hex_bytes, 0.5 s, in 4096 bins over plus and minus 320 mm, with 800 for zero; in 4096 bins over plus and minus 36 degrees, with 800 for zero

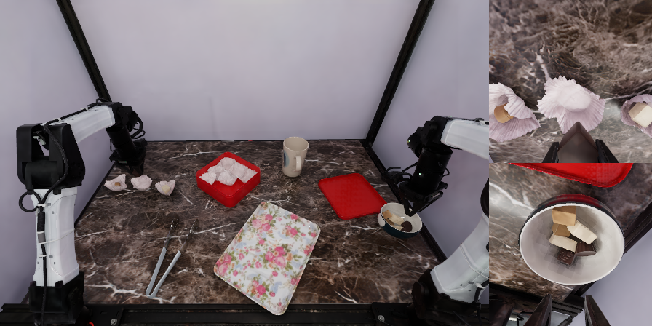R 470 537 415, 5 98 -17, 90 3 43, 31. L -397 568 620, 0 100 4, 100 0 -7, 32. Camera 652, -1 65 76, 100 1 0

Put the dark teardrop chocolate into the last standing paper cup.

800800800800800800ADB7D980288D7F57C4801C5A
